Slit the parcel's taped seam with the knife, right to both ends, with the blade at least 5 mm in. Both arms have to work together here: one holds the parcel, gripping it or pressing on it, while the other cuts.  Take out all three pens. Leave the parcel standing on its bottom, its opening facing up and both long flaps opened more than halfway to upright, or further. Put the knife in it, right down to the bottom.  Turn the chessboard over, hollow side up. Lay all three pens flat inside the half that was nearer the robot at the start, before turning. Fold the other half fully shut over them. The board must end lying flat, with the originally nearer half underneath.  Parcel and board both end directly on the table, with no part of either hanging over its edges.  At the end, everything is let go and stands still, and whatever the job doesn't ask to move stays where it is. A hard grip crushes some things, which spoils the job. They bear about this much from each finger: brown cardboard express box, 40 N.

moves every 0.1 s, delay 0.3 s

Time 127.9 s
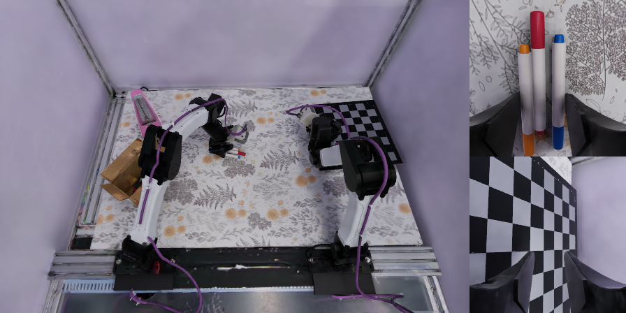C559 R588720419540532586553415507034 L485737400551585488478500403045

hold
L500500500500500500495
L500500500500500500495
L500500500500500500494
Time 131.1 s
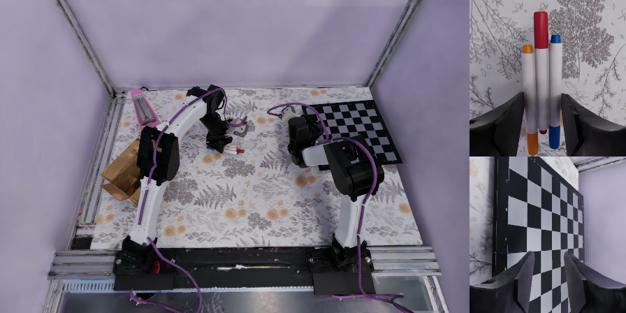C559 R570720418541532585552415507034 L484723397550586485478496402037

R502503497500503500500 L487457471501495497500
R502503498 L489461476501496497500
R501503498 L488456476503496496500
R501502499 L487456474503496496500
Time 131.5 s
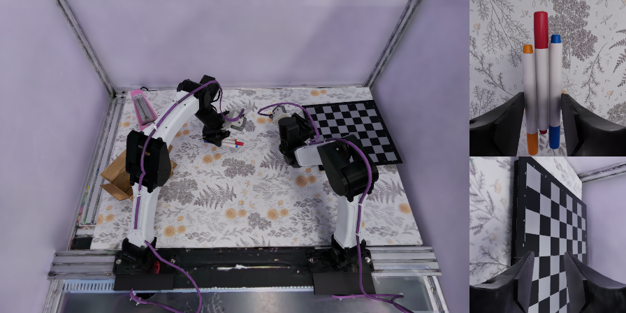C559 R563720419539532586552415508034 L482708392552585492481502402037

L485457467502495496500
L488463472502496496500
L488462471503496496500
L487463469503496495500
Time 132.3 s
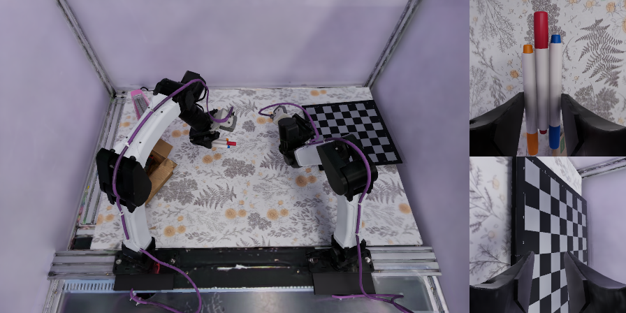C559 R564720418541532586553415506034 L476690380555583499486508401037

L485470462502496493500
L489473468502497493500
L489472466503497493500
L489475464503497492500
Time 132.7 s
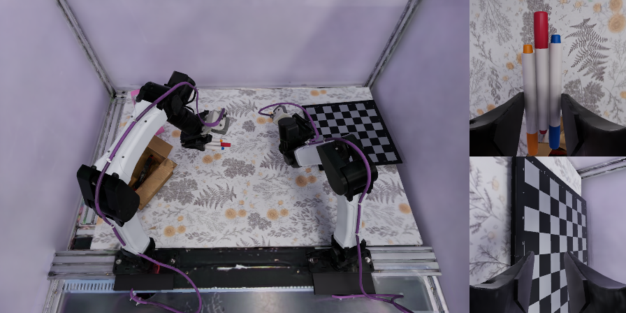C559 R564720418541531586553415506034 L471681371557582505490513401037

L488478461502497493500
L489479465503497493500
L492485470501498494500
L493497473498498495500
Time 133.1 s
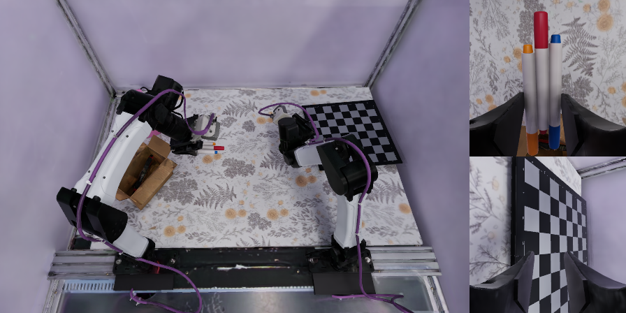C559 R564720418541531586553415506034 L466674362559580511494518402037

L494504477496499497500
L496505480496499497500
L498502482498499497500
L498501484499499496500
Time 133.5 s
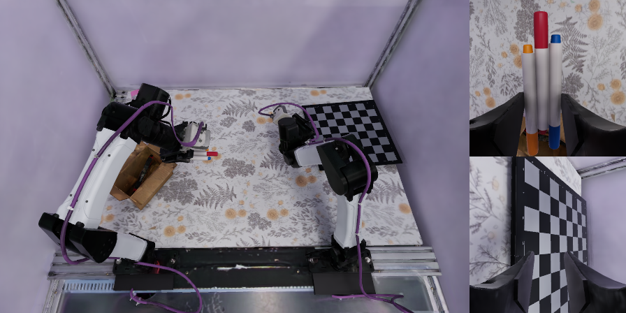C559 R564720418541531586553415506034 L463670355561578514496521402037

L498500484499499496500
L498500486499499497500
L498500487499499497500
L499501488498499497500
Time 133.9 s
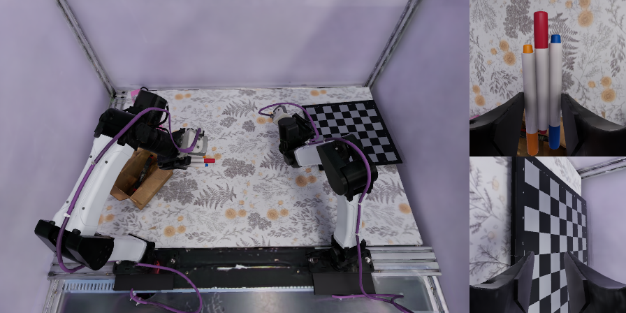C559 R564720418541531586553415506034 L462672351560579513496519402037

L500500490498499497500
L501499492499499497500
L501499494499499497500
L501499494499499497500
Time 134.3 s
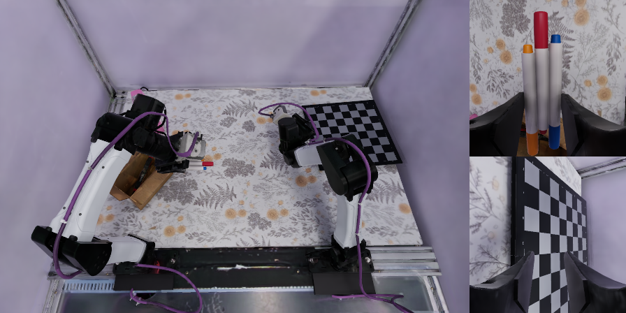C559 R564720418541531586553415506034 L461672349560579513497518402037

L501499494500500497500
L501499494500500497500
L502499495500500497500
L503498498500500497500
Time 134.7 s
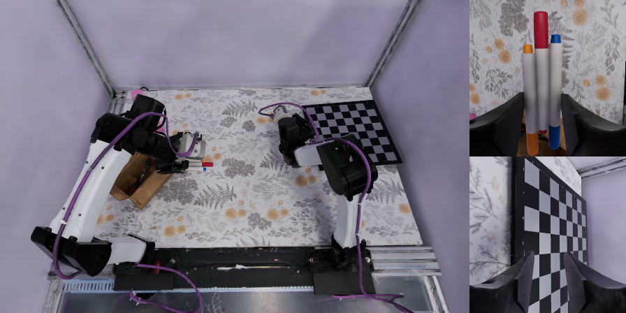C559 R564720418541531586553415506034 L461672348560579512497518402037

L503499500
L503500502
L502500502
L501500502
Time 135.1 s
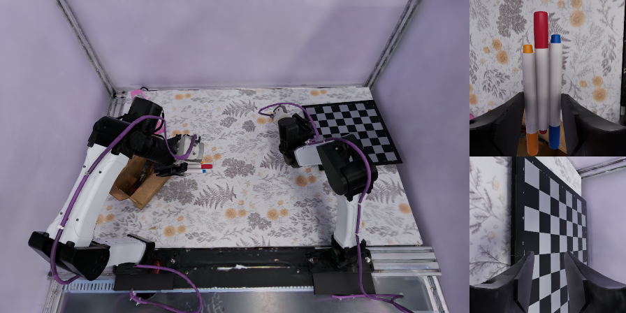C559 R564720418541531586553415506034 L460672347561578513498518402037

L501500502
L500500502
hold
hold
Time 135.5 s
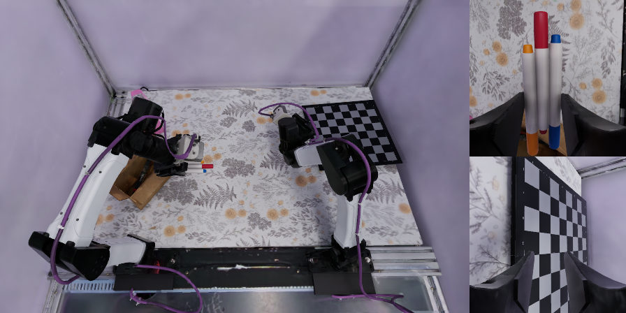C559 R564720418541531586553415506034 L461672347562577512498517402037

hold
R499509502502500501500
R499518504504500502500
R500529504503499502500
R501534503502499501500
R506523501
R513513501502498501500
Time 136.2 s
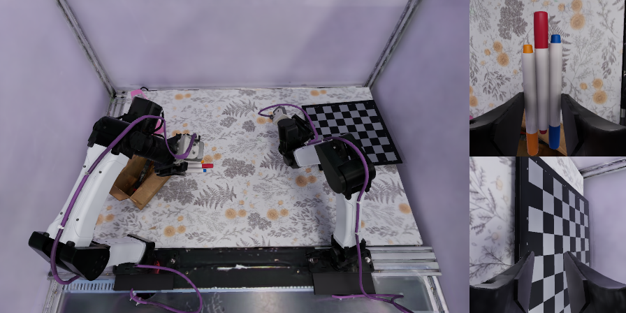C559 R564723419541531586553415506034 L461672347562577513498518402037

R520504499502499501500
R524503498501500500500
R519503496
R510502496
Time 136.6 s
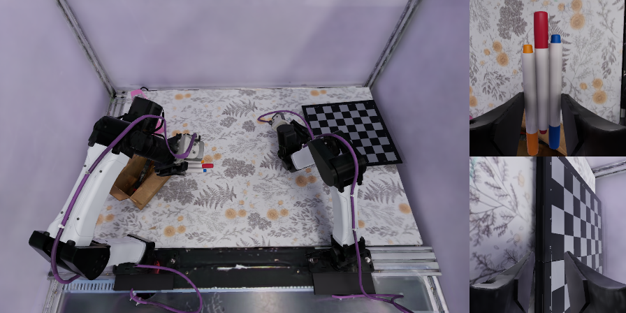C559 R565731420540532586553415507034 L461672347562577512498517402037

R506502495
R505501495
R505501495
R504497495501501492500
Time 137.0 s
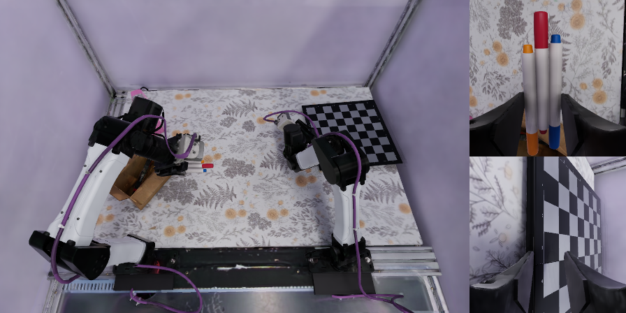C559 R569732420540532586553415507034 L461672347562577512498517402037

R502492495502501485500
R503486495503502481500
R505481495504503479500
R505481494504504482500
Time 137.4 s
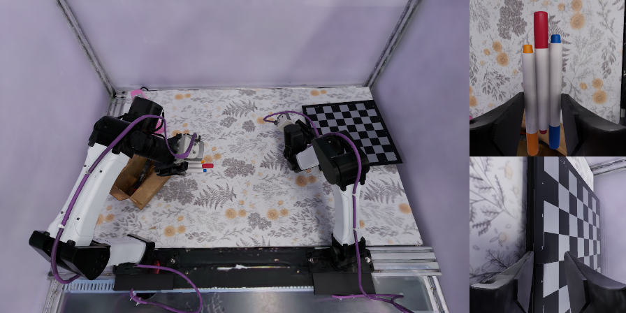C559 R569732420540531586550413508034 L461672347562577512498517402037

R504482494505504485500
R505483494506505490483
R506483495506505494483
R506483495506505497487
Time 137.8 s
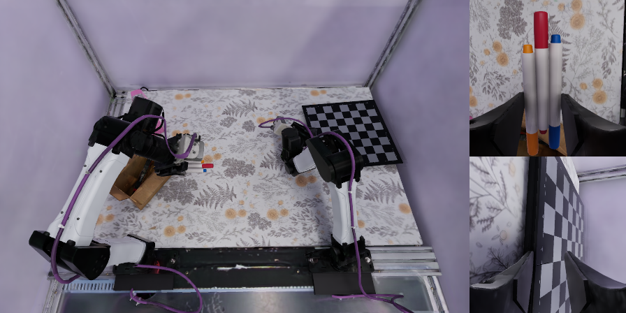C559 R569731420542525587536407510035 L461672347562577512498517402037

R506484496506506498500
R505484496506505499500
R506485496506505499500
R504488497505504500481
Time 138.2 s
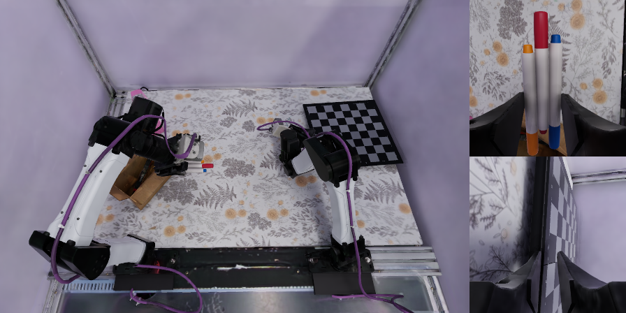C559 R569731420543523587530405510019 L461672347562577512498517402037

R502490499504502500481
R501492500503502501489
R501495500501501501495
R500497500501500501495
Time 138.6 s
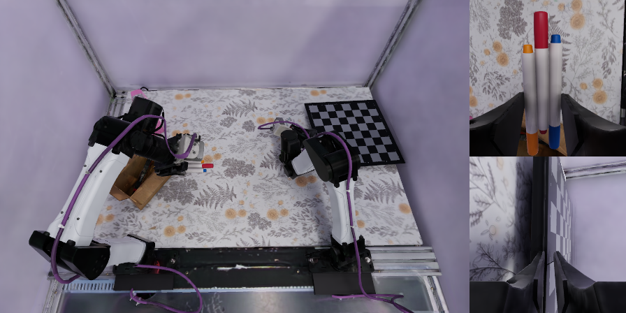C559 R570728419546519587529404505006 L461672347562577512498517402037

R501497500500500501495
R500497500
R500497500
hold
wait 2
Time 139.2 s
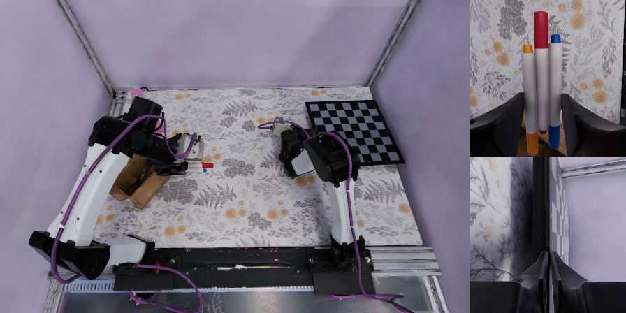C559 R570728419547518587529404504006 L461672347562577513498518402037

R499502500
R499503500
R499503500
R499503500
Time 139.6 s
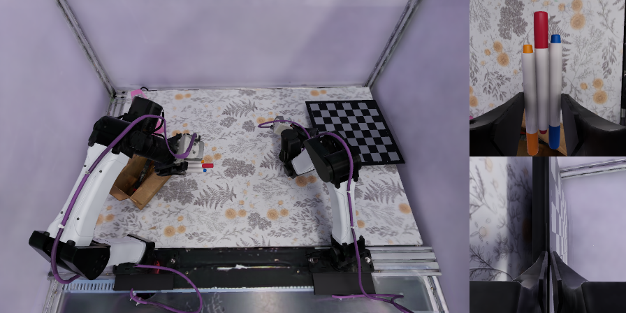C559 R570727419547518587529404504006 L461672347562577513498518402037

R499503500
R499503500
R499503500
R499502500
R499502500
R500502500
R501478499
R501454499500500500495
R488436494499501506495
R474428492500502511495
R458436488499503516496
R442444488499503519496
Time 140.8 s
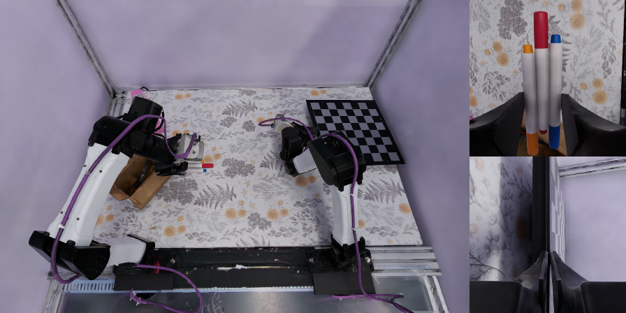C559 R570721418547519586530405504005 L461672347562577512498517402037

R441460486498503518497
R451469483498506516497
R463474480498509514497
R480481484499509510497
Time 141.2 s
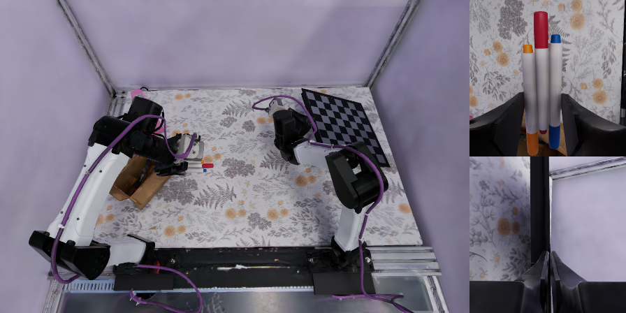C559 R558701414544527585543410506004 L461672347562577512498517402037

R480482482499509509497
R477483479498509509497
R472479477499510510497
R466477477499509510497
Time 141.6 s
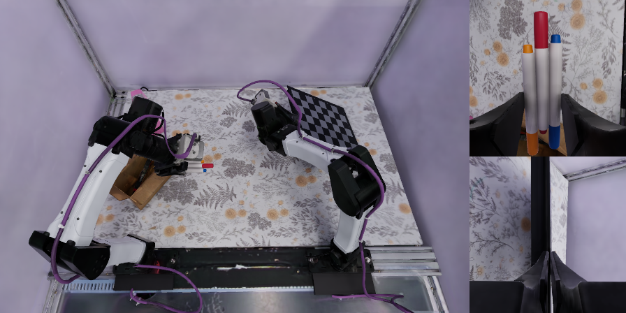C559 R545695410542536583555417507004 L461672347562577512498517402037

R465481478499509509497
R470488482499508507497
R471488483499508507497
R469486483500507508497
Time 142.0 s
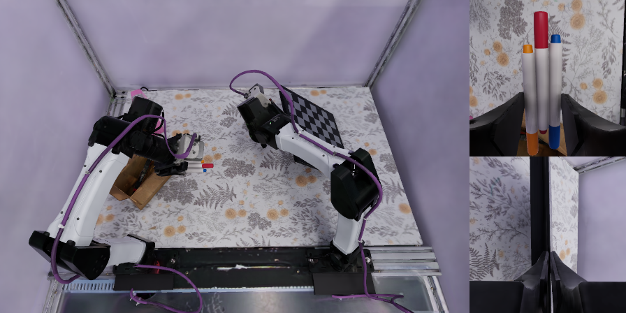C559 R534686402541543580567426505004 L461672347562577512498517402037

R466481483501507511497
R463479482501506514497
R470474483502505518497
R477471485503503522496
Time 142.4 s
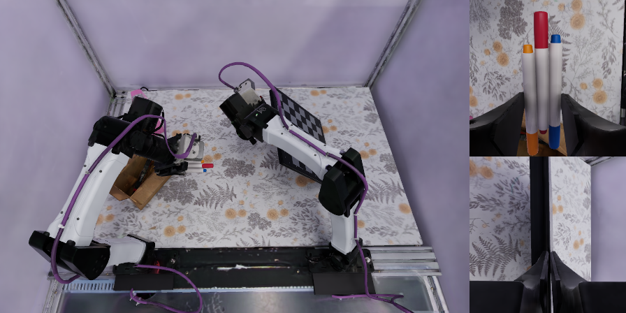C559 R525681398540547578574433503004 L461672347562577512498517402037

R501472489503502523496
R520472493504501524496
R534472494504501523496
R540472496504502523496
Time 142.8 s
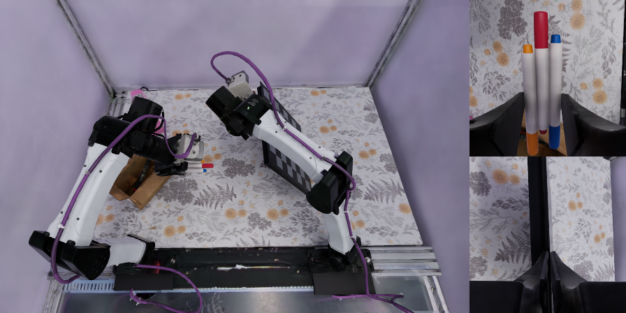C559 R515673393533553578585447500005 L461672347562577512498517402037

R539477500504502519496
R522487505504500513496
R520491506503498513497
R523492506503497515496
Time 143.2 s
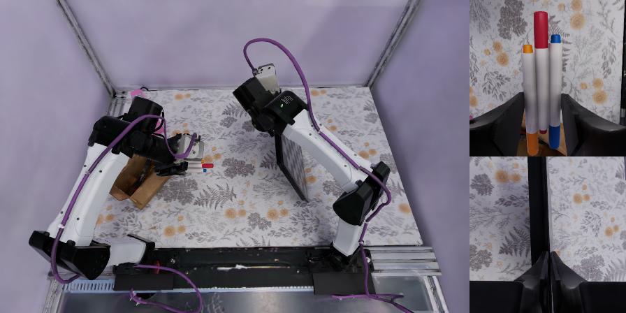C559 R528665389524558578594465497005 L461672347562577512498517402037

R530492506503497518497
R523492505503497514496
R521495504502495514496
R519497507502493515497
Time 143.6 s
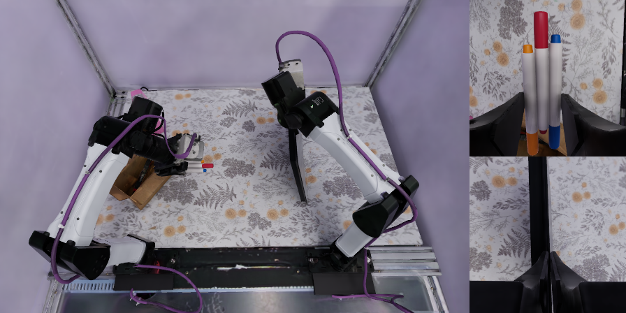C559 R539662389519559579597478493005 L461672347562577512498517402037

R524498508503492518497
R516499508502493515497
R514502508502491514497
R515504510502490515497
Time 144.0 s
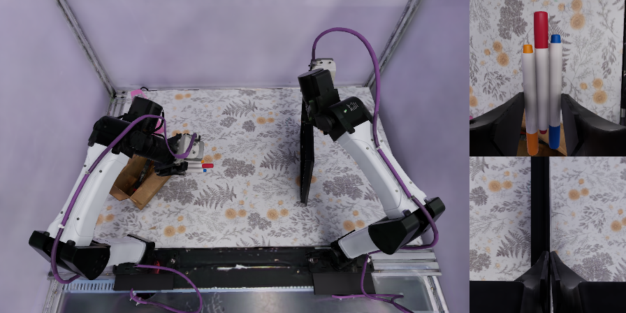C559 R552660387513560579599492490004 L461672347562577512498517402037

R522505510503490518497
R513505511502490514497
R511509512502489514497
R514511513503488515497
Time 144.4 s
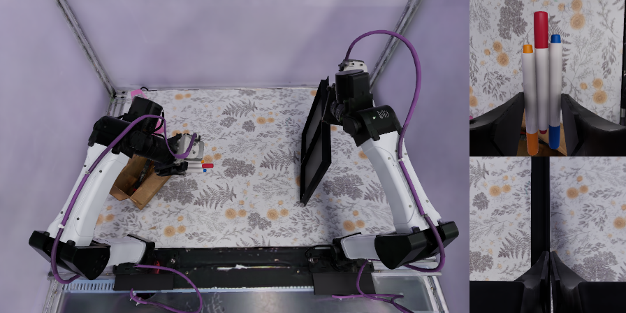C559 R564659386507560580599506487004 L461672347562577512498517402037

R521514512503488518497
R513513512502488515497
R511515514503486515497
R514517513504485517497
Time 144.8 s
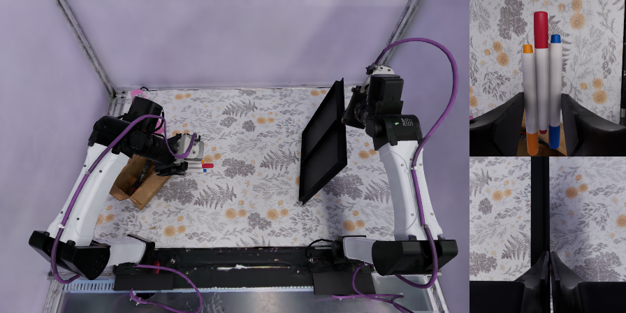C559 R575660385500559581597520485004 L461672347562577512498517402037

R516519512504484519497
R519521513506483522497
R518520516509481524497
R510530515507484526497
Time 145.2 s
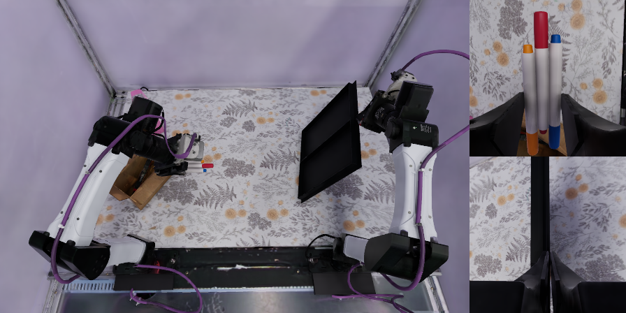C559 R586663385493556583593534485004 L461672347562577512498517402037

R501538512505486526497
R490533510504488521497
R483539507502487521497
R482544505501488521497
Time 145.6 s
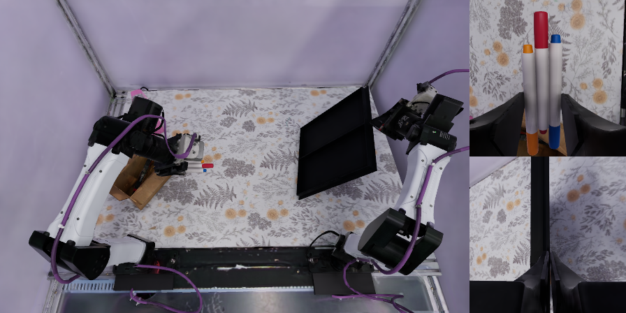C559 R599672387481549585583554487004 L461672347562577512498517402037

R484550503501489521497
R485540503500489517497
R486538504501490515496
R487536505503490513496
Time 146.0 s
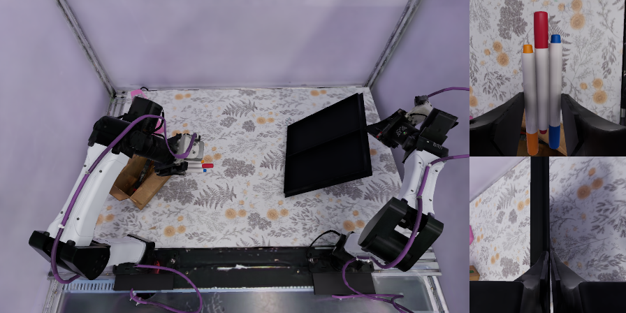C559 R597683387472544585574566490005 L461672347562577512498517402037

R488544504504491513496
R489537504504491512496
R490538504504491510496
R490538504505492509495
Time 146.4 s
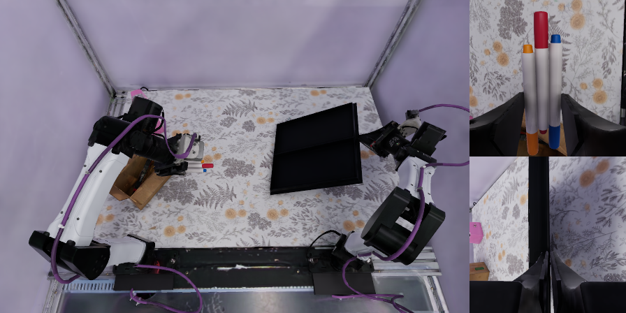C559 R596693387467543584567573489005 L461672347562577512498517402037

R490543503505492509495
R491537502505492508495
R493536505508492504495
R495535508511492501495
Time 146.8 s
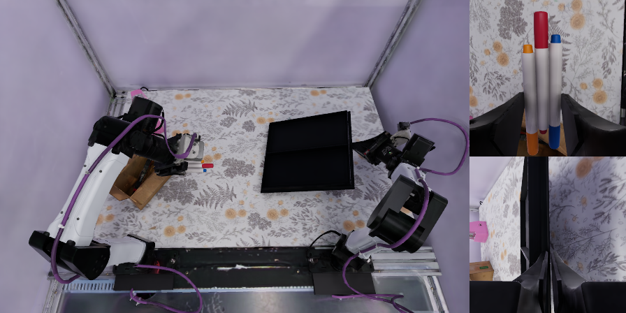C559 R594706388463539584560579489006 L461672347562577512498517402037

R496536509513492499495
R495536506510492500495
R494531502508492500494
R492528500506492501494
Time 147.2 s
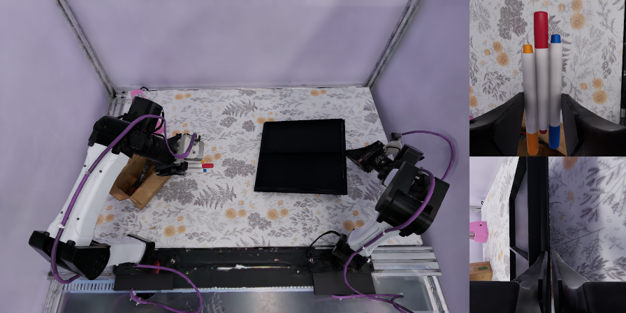C559 R594719389460536584555583490006 L461672347562577512498517402037

R491529497504492502494
R491522494502491503514
R491514490500491504513
R500497491502491502517
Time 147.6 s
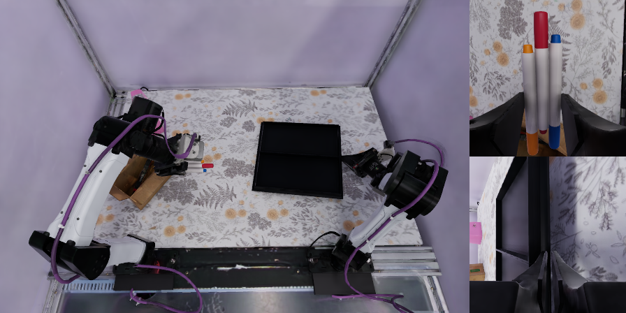C559 R594730390460535585554584491007 L461672347562577512498517402037

R508485493503492502506
R511461496504493499510
R508438500505493496507
R498449499504492497505
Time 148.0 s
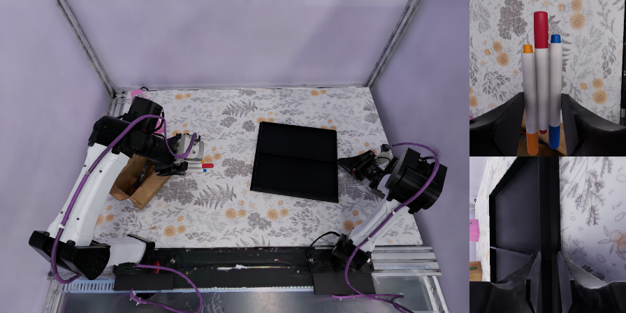C559 R594733388458536584553584490022 L461672347562577512498517402037

R493471496502492500500
R490501493498492505500
R489516492495492507500
R490513494497492506500
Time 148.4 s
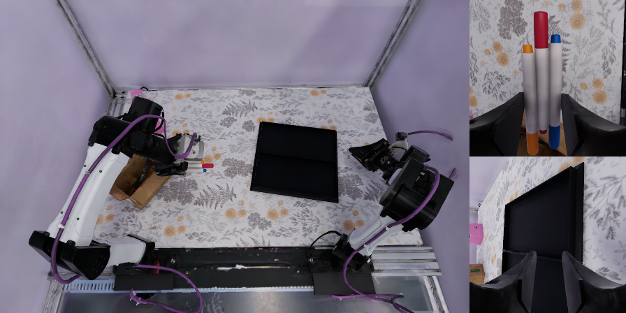C559 R600715390462533587560580496030 L461672347562577512498517402037

R491511496498493505500
R493507497500494504500
R496500499501495502500
R499496501503496500500
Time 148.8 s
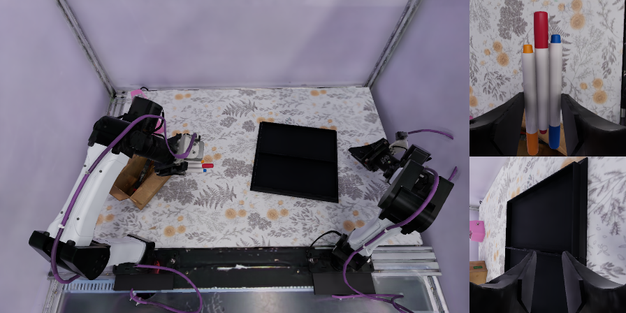C559 R598717389460535585558581494030 L461672347562577512498517402037

R500495502
R501498501
hold
hold
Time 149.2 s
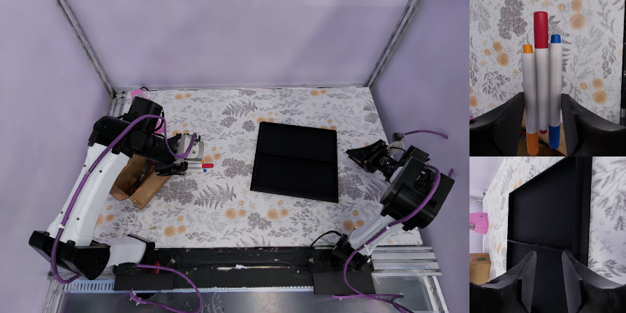C559 R597717388455534582556583497030 L461672347562577512498517402037

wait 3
L513507506
L525513512
L535520518500498500500
L530521517499497500500
L530523519498496500500
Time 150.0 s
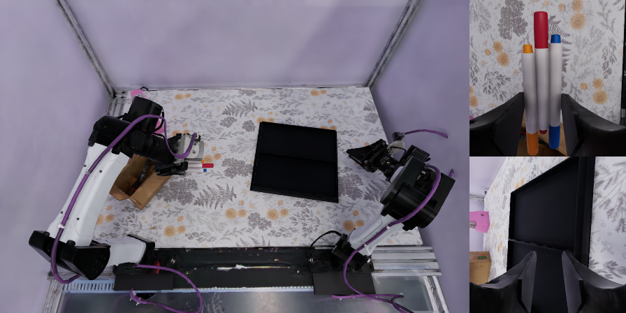C559 R597717388454533582556583498030 L463672348562577513497519402037

L532522520499496500500
L539524520
L532523516
L531523515499497500500
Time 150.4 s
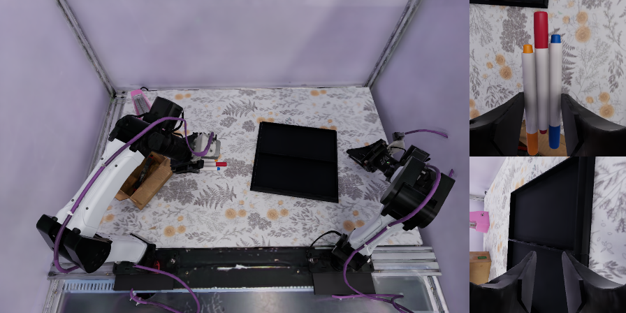C559 R597717388454533582556583498030 L471676352562577512497517402037

L532524514499498500500
L538528514498499501500
L541532514497500502500
L541532515497500502500
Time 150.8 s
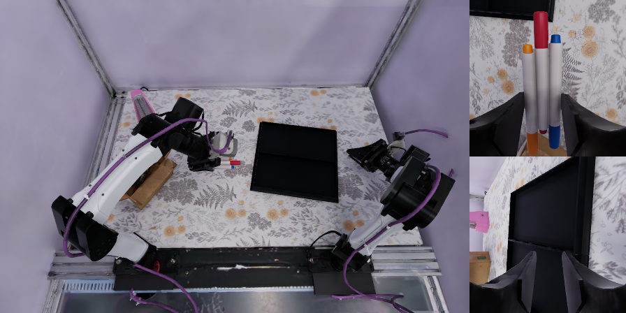C559 R597717388454533582556583498030 L481682356562578510497516401037

L541527515498499501500
R493504506496499497500 L543521516500499500500
R486506513492497493500 L545517517501500499500
R480508518489495489500 L544517517501500499500
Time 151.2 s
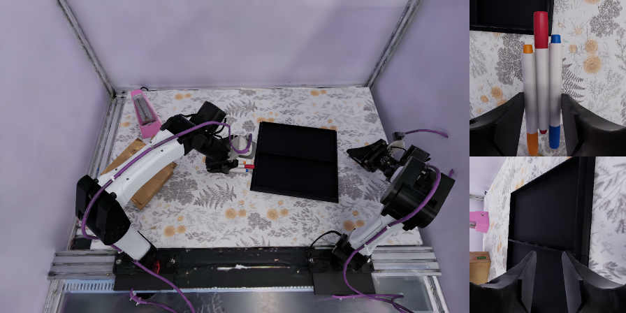C559 R597717388454533582556583498030 L492693359559581504494509401037

R476506523489492487500 L543519516500500499500
R476507522489492487500 L543521515500500500500
R478508520489493487500 L543521514500500500500
R485509511497489481500 L543521514500500501500
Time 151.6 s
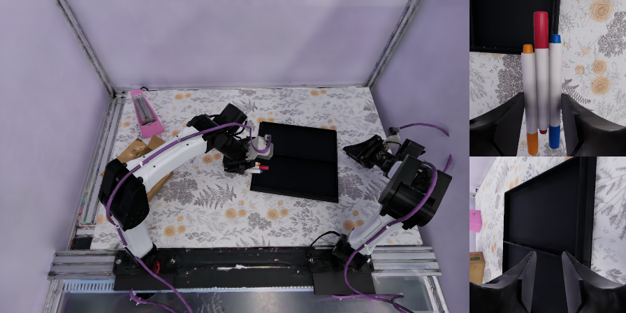C559 R592717394454541579563578496030 L505702363557582500491506401037

R491507503505485474500 L542522513499500501500
R498506497511482470500 L541521512
R499503497515479467500 L540522511499499501500
R498498498518477465500 L540522511499500502500
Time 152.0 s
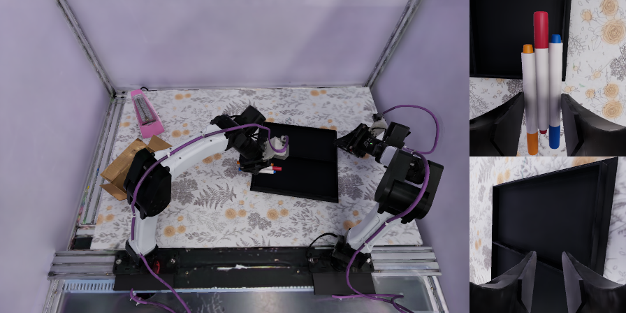C559 R587718399453550573572569499030 L515708367556583498490504401037

R496495498520475464500 L541522512
R496493498522473462500 L536528510
R496496496523472460500 L529534506498500503500
R495499495520475465500 L521531503498500503500
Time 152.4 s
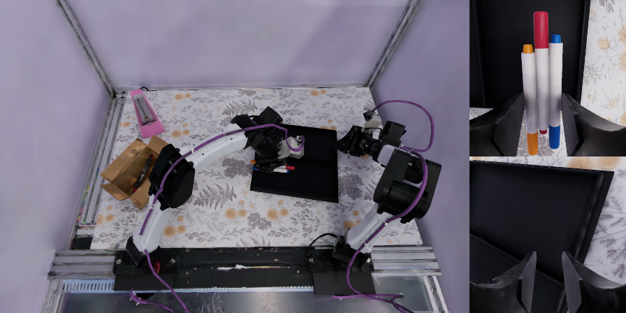C559 R588721399455553572586546520030 L528716372556583496489503401037

R486501504511477469500 L515530502
R479499516503479473500 L508529500
R472499524497480475500 L505526498500499502500
R472500528493481476500 L503526497500499502500
